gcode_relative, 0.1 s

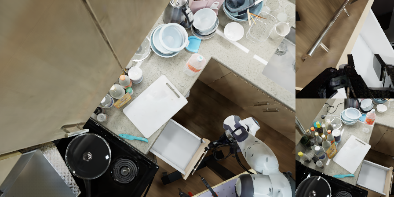R 345 -83 16, -19 78 -60, 32 62 71, 34. Camera 702 173 1436, 7 -3 -100, -44 -90 0

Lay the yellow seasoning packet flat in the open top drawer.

G91 G1 X15.7 Y17.4 Z9.4 A-2.4 B-0.3 C-3.9 S33.6
